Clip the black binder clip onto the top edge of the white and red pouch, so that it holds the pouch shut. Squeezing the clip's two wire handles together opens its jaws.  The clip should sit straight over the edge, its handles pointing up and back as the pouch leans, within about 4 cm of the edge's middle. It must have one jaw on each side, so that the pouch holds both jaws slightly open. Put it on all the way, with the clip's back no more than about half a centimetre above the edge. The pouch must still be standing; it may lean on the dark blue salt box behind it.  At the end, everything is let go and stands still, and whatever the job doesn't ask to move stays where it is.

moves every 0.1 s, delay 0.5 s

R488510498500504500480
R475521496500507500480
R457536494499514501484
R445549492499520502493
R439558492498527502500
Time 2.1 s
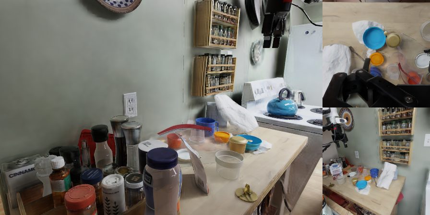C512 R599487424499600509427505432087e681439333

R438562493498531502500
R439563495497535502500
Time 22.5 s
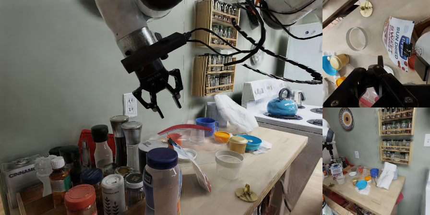C512 R508531377543590511413544479052e594453387

done
